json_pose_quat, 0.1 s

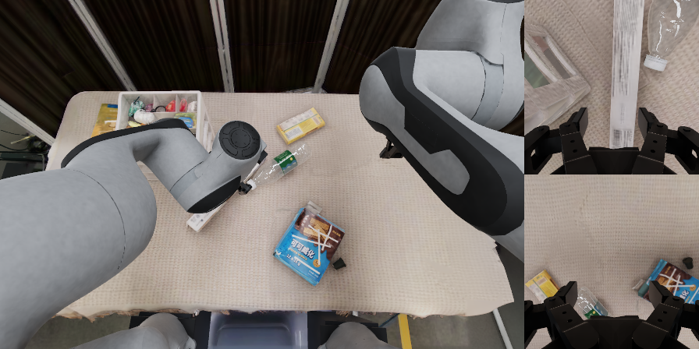R 464 -259 297, -2 -1 -100, -100 -1 2, 78. L 415 102 123, 15 20 -97, -57 -78 -25, 55. Camera 150 -12 841, 37 2 -93, 5 -100 0
{"right": {"position": [0.464, -0.259, 0.297], "rotation": [0.013, 0.709, -0.705, -0.004], "gripper": 0.078}, "left": {"position": [0.415, 0.102, 0.123], "rotation": [0.121, -0.943, 0.309, -0.038], "gripper": 0.055}}

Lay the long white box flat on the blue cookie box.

{"left": {"position": [0.414, 0.100, 0.084], "rotation": [0.109, -0.940, 0.321, -0.036]}}
